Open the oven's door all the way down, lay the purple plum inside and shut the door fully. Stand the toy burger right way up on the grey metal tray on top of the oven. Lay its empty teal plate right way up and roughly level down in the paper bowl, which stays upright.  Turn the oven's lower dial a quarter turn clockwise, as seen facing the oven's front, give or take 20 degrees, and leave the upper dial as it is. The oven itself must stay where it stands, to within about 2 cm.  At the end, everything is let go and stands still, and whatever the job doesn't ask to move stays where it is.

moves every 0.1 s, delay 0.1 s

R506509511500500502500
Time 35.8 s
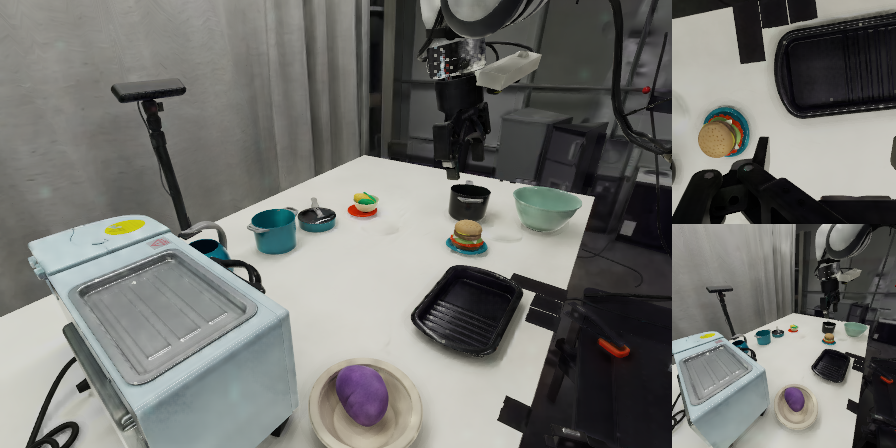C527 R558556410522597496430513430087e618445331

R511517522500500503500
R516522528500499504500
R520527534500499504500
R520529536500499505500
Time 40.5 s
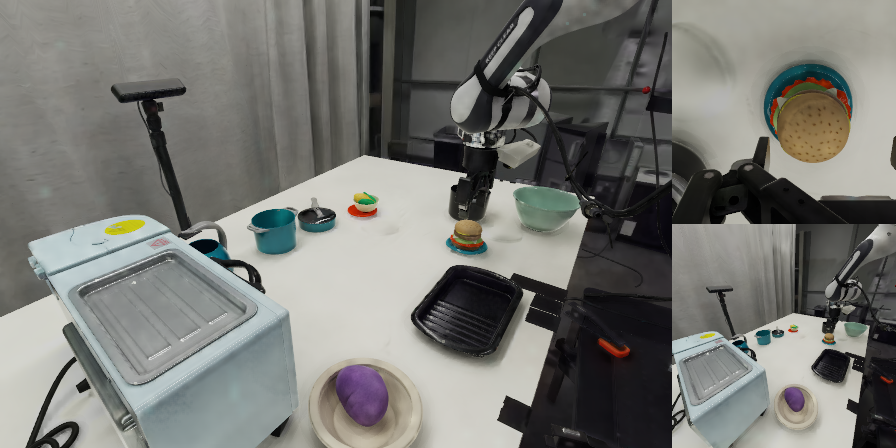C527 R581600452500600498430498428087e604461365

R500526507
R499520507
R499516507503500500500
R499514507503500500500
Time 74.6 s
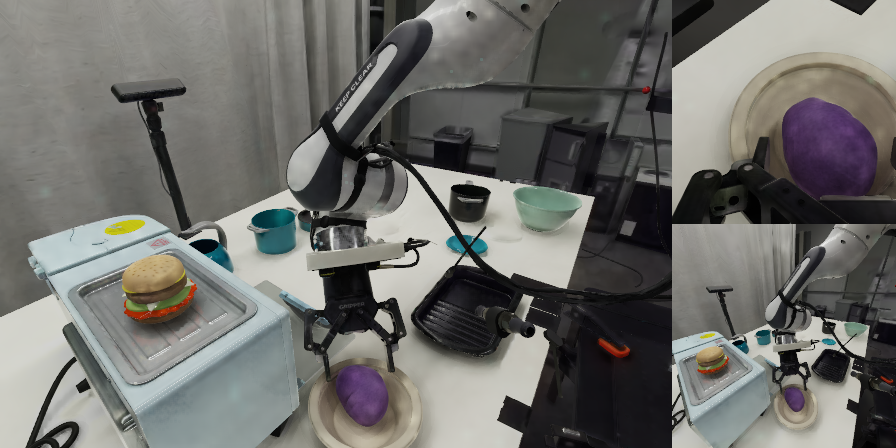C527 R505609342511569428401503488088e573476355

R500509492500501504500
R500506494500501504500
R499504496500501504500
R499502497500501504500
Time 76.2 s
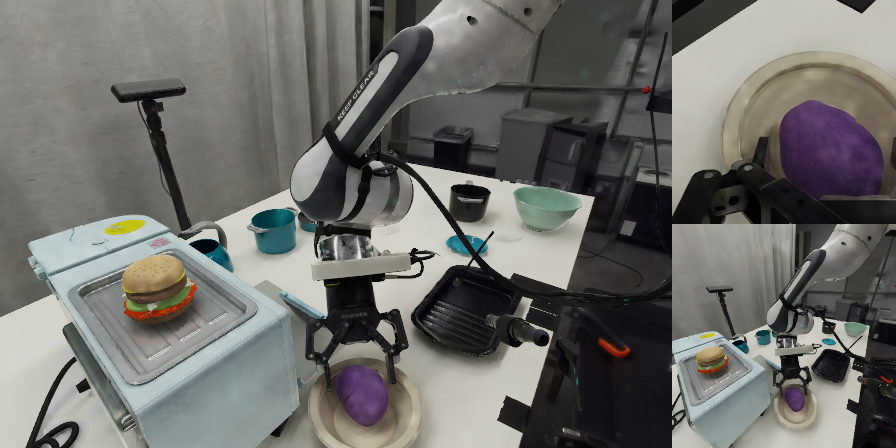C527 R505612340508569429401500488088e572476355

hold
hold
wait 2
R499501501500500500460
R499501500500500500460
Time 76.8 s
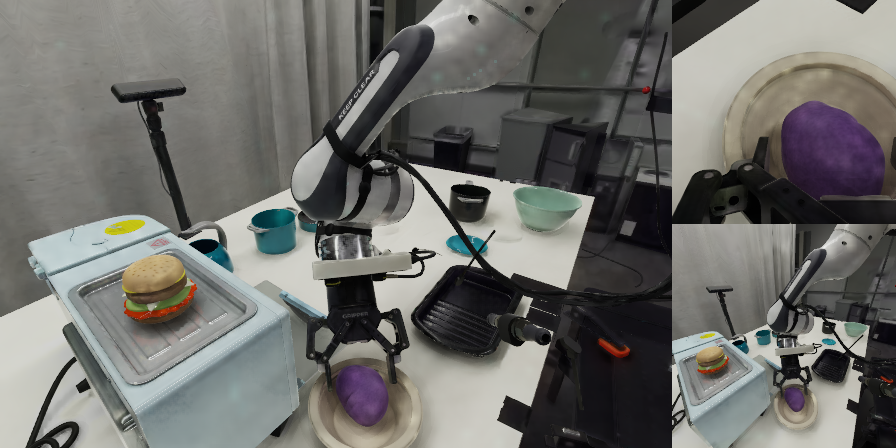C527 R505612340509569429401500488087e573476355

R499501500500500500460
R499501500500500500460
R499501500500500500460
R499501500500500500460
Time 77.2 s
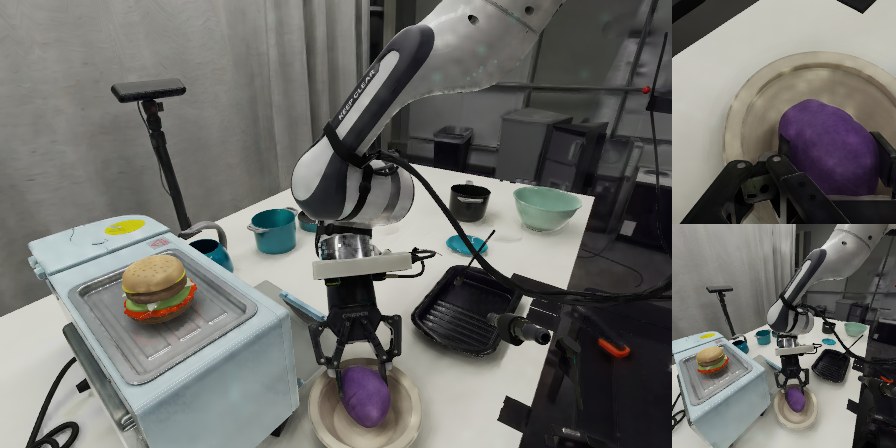C527 R505612340508569429401500488059e573476355

R499501500500500500460
R499501500500500500460
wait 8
R500479500
R500457500
R495438506498504500490
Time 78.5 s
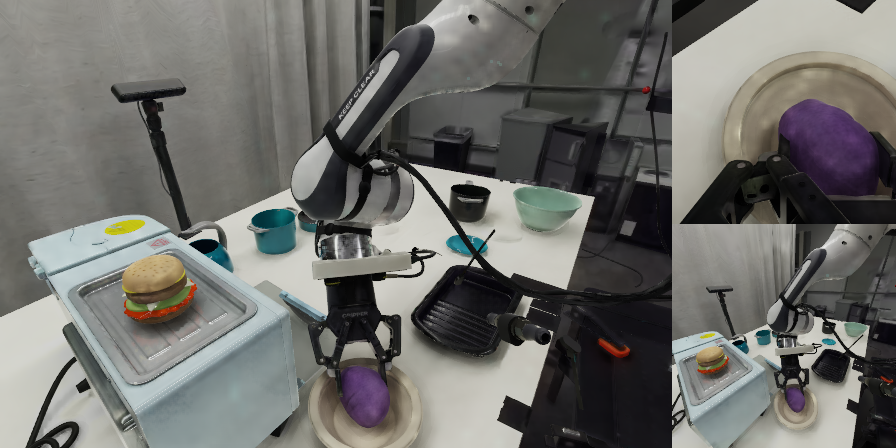C527 R505611340508570429401499488059e573475355

R492425513497508500490
R487438523495515500490
R483456531493520500490
R488476525493517499490
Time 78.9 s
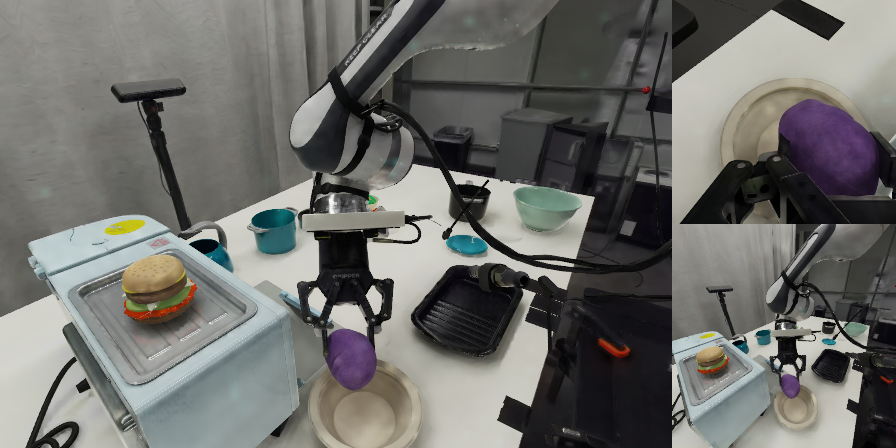C527 R500595345500568427400497497059e579469353

R486489527491518499490
R481495529490520500490
R482497523492516499490
R478498528492517500490
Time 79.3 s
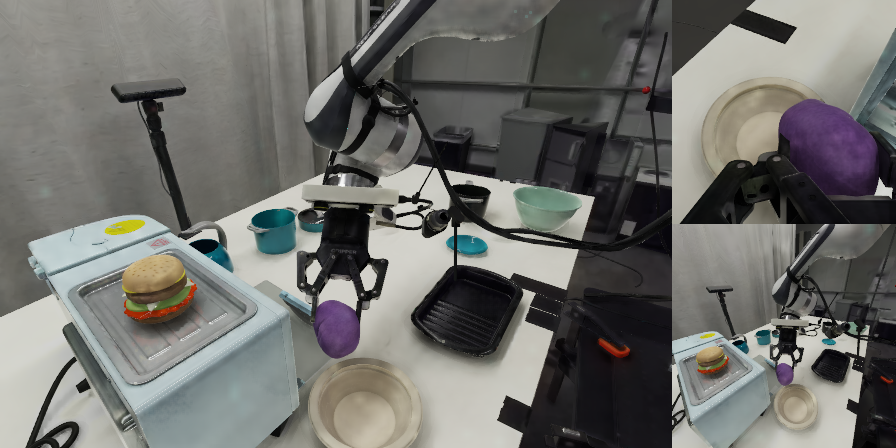C527 R496591353486564425401495514059e582468356

R474499532491519500490
R477499527492516500490
R475500531492518500490
R472501533492520500490
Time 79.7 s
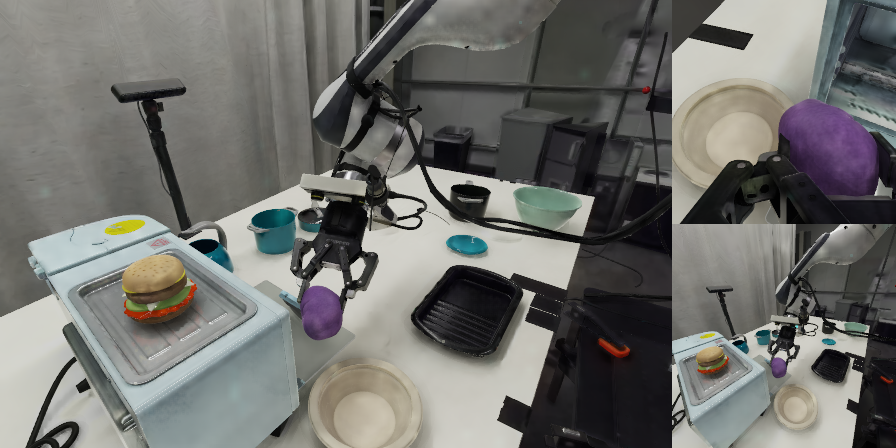C527 R489590362470557424406495533059e582471361

R476501527493517500490
R470502523493518500490
R462503520492520500490
R466503515493516500490
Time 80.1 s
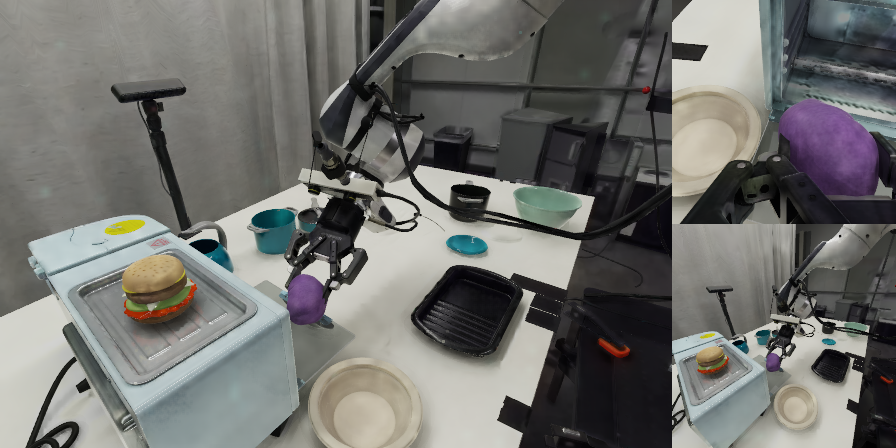C527 R483591369457553427412495548059e582474364

R463505502494513500490
R460507492494512500490
R454508485495512500490
R465507487496508499490
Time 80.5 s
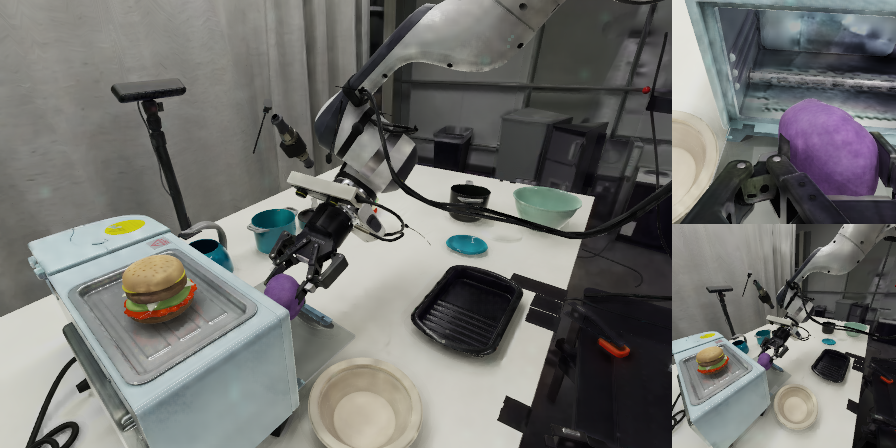C527 R473591372445548432421497561059e580477365

R467508482497505499490
R466508478498504499490
R465508476498504499490
R465510472499503498490
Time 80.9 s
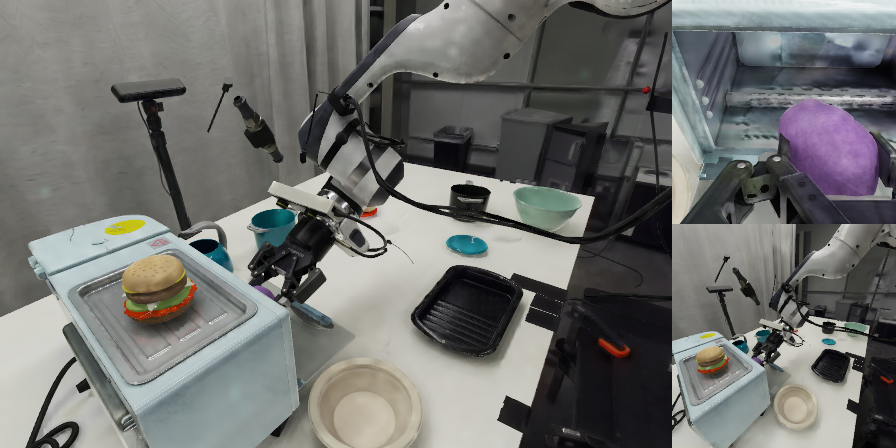C527 R462593365440545434426498567059e576480364

R467510473
R471509476
R475508481
R479509486
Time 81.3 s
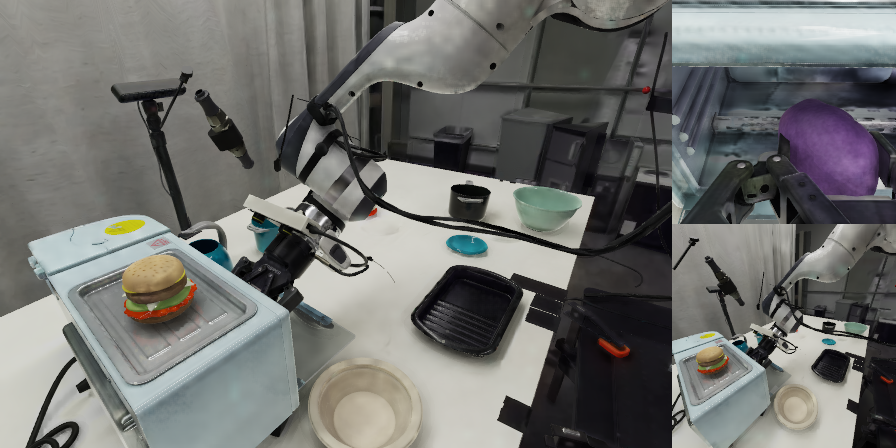C527 R454595357439546435426498568059e571483362

R483510490
R486511492
R487511493
R488510494
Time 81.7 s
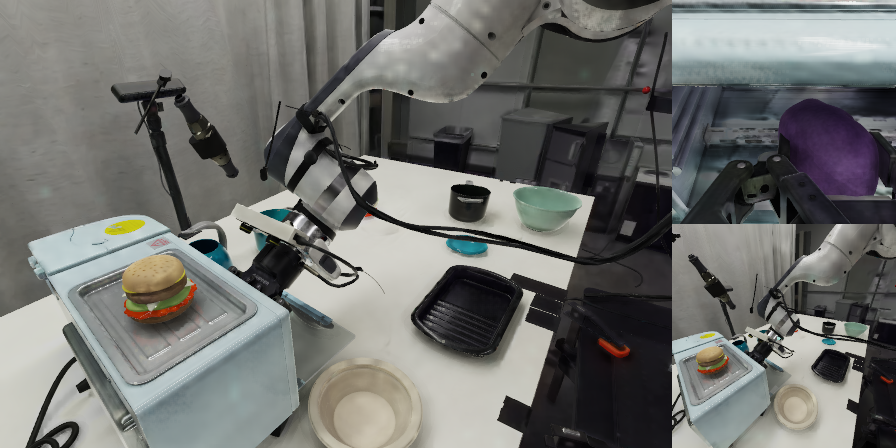C527 R450597353439546435426499568059e569486361

R488509494
R489508494
R489508494
R491506495499501499528
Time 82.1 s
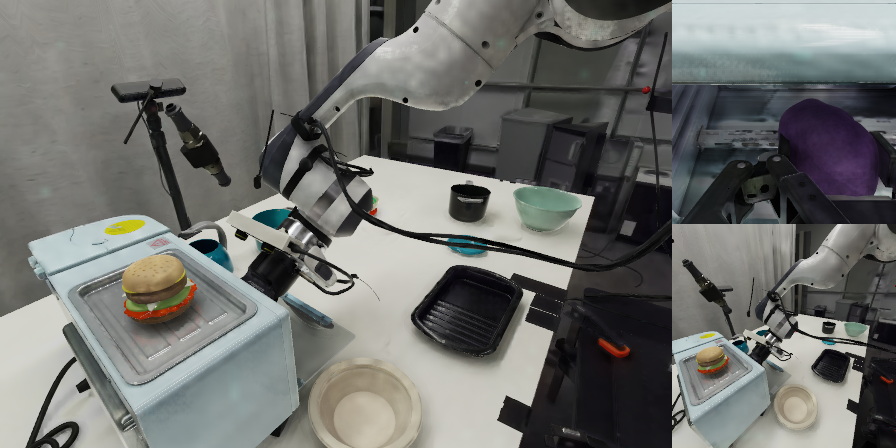C527 R449599352439545435426499568059e568488361

R493505497499500499528
R494503498499501499528
R495503499499501499521
R495502499500500499512
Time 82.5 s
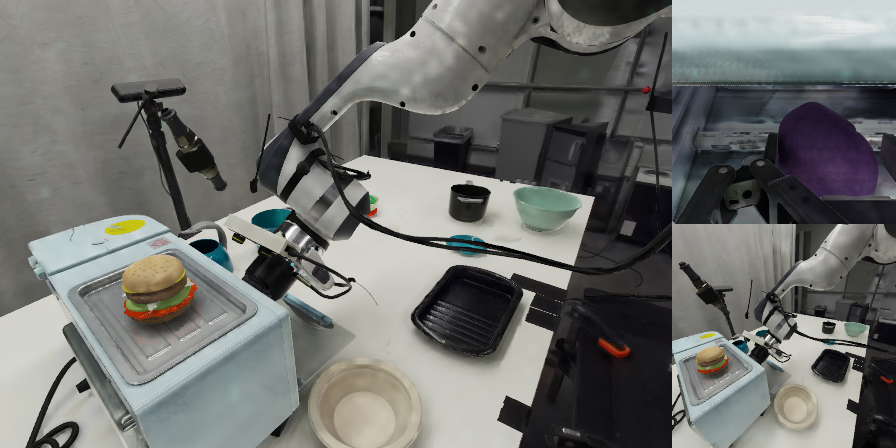C527 R448600351439545435427499568081e567489361

R496502499
R496502498
R498503499
R499503500
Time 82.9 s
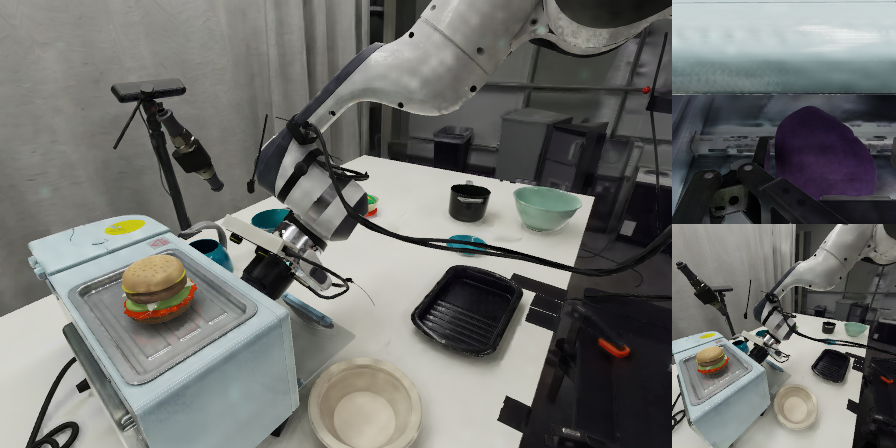C527 R447600351439545435427499568088e567489361

R501502501
R501501502
hold
hold
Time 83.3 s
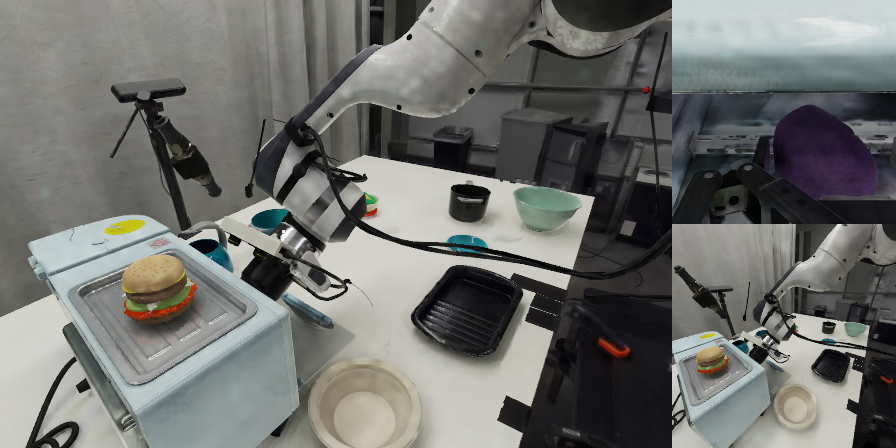C527 R446601350439545435427500568088e566490360

hold
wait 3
R511495510
R520490520
R523488522
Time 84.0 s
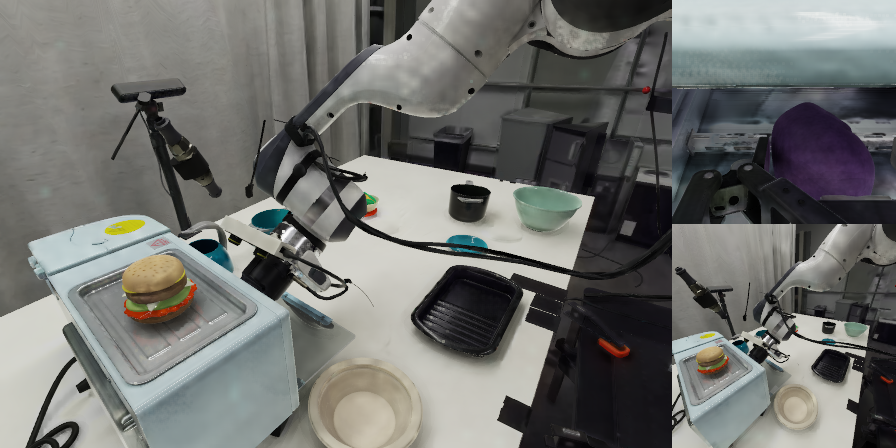C527 R447601352439546435427500568088e566489361

R531482526
R537478527
R536479522
R538479524498498500492
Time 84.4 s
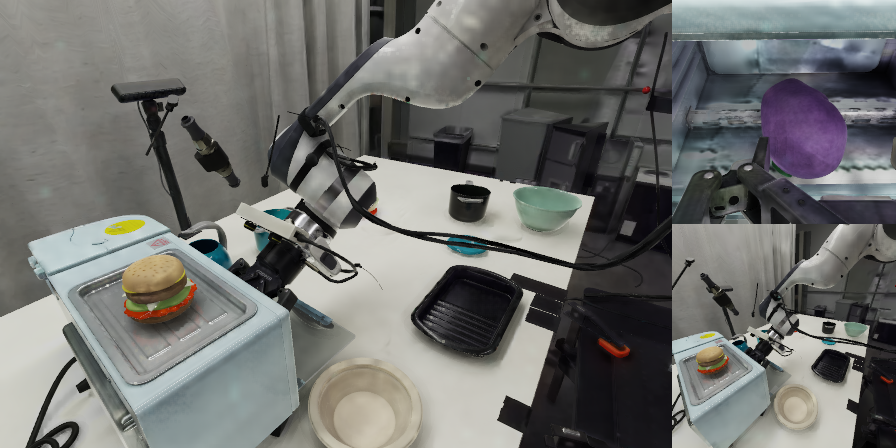C527 R451600360438547436428499569088e569488362

R538480526498498500492
R537482526499498500495
R535486531500498499486
R532490533500498498486
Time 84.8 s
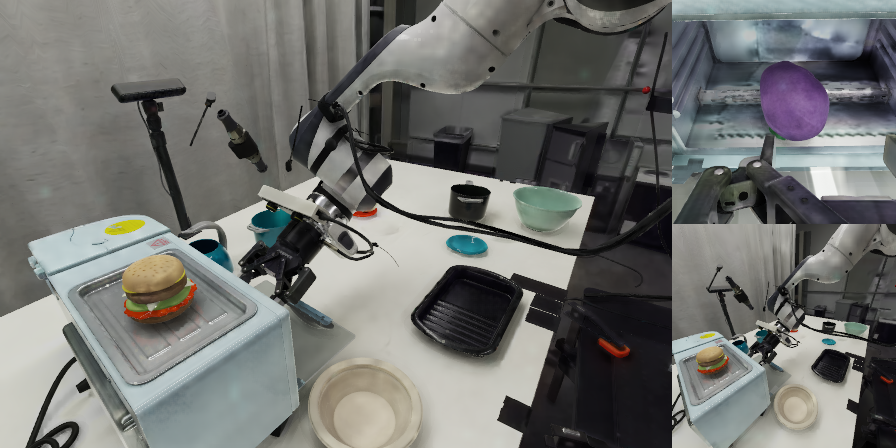C527 R459596371438547437428499569078e574484365

R529493532501498498489
R523497535501498497480
R518500538502498497481
R514502538502498497485
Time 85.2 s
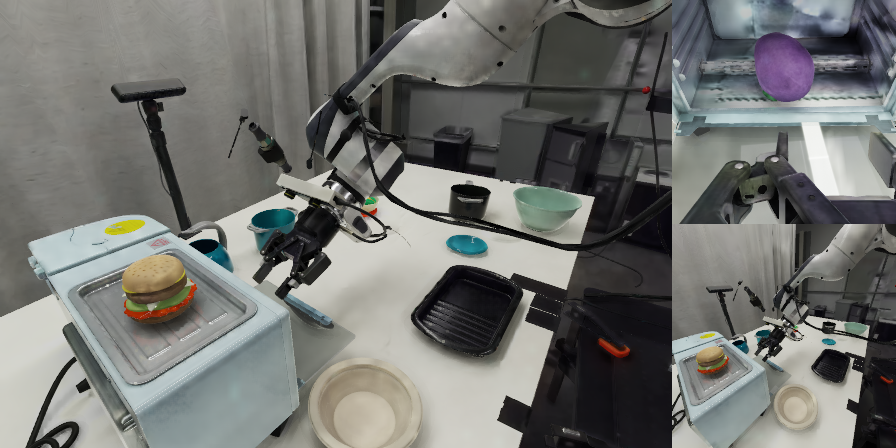C527 R466596381439550438428499570062e576483368

R511506540503498496476
R510510542503498496482
R509512540502498496485
R508513542502498497477
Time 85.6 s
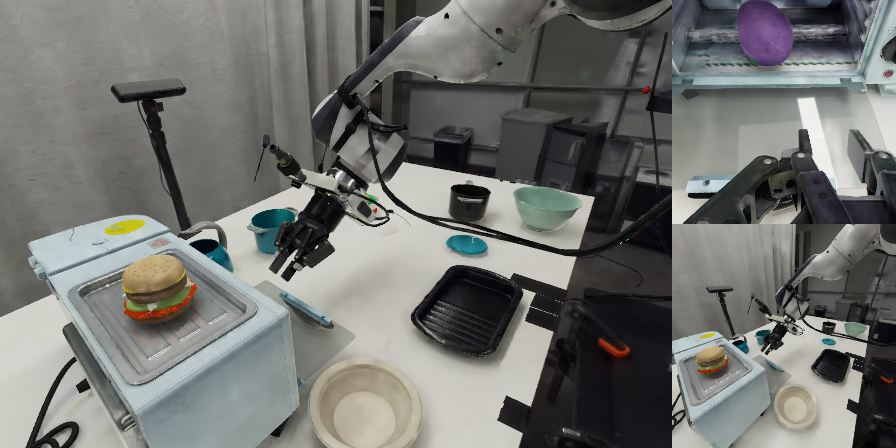C527 R470597395442557441428499570030e577485370

R508514544502498497481
R508513543502498497485
R503523535500498498500
R499533527
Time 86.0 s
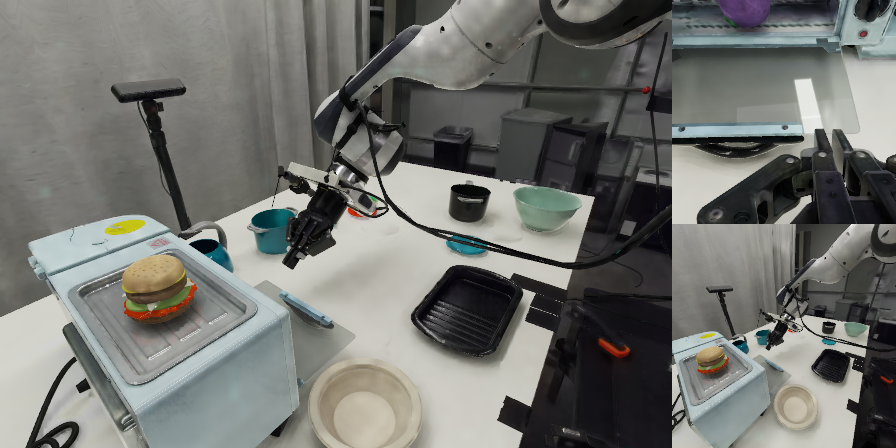C527 R472601408445562444428499570009e576491373

R496538520498497500500
R495542510497497501500
R494541503497498501500
R491529496497498501500
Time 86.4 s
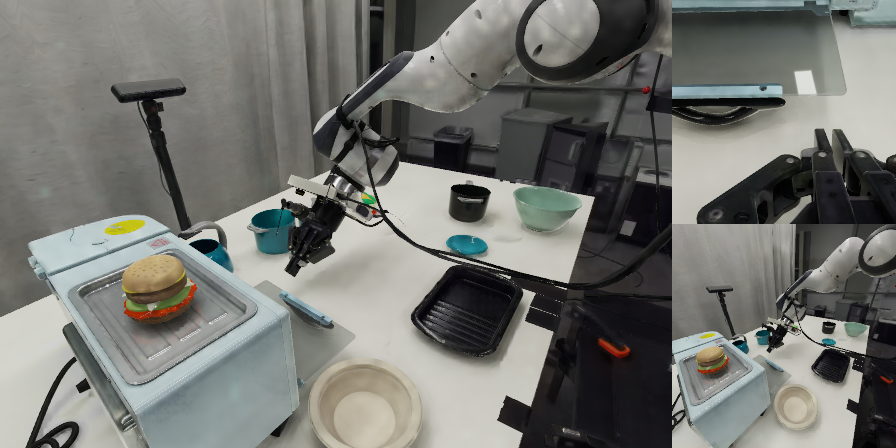C527 R472611413446563444428500569009e574500376

R488516492498498502500
R483505486499498502500
R480498483
R479495482
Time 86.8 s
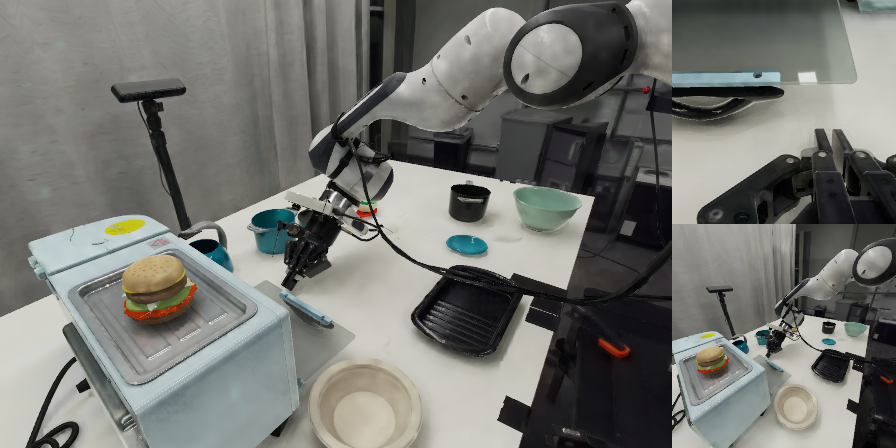C527 R469617411447563443427500568009e572507377

R480495482
R486487487
R491479491
R494462495
